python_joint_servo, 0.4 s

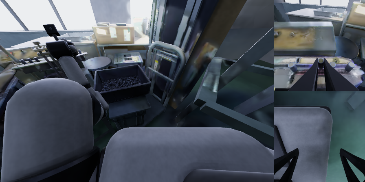R joints 56 20 3 -134 2 75 -1, 153 -200 -261, 0 1 -100, 0 -100 -1, 89. L joints -22 6 37 -124 -3 72 -2, 575 498 335, 79 56 -26, 58 -81 1, 12. Torso joints 280. Base. Camera 63 60 505, 70 -1 -72, 0 -100 1
right.servo_j([0.971, 0.348, 0.054, -2.331, 0.030, 1.303, -0.026])
right.gripper.move(0.089)
left.servo_j([-0.392, 0.107, 0.653, -2.168, -0.055, 1.263, -0.041])
left.gripper.move(0.012)
torso.move(0.280)
base.move(0.000, 0.000, 0.000)

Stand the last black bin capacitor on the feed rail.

left.servo_j([-0.369, 0.096, 0.653, -2.172, -0.057, 1.242, -0.042])
left.gripper.move(0.000)
